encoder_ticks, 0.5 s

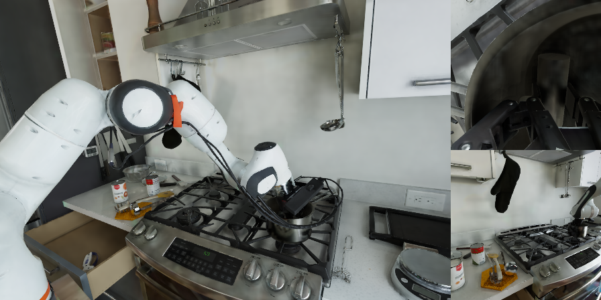R joints -23 43 1 -98 2 166 -92, 714 -291 73, 38 -15 -91, -85 34 -41, 31. Camera -3 -559 546, 75 61 -24, 62 -78 -7
1792,2537,2057,931,2067,3933,1005,31

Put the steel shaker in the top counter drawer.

1792,2376,2054,898,2066,3800,1008,0
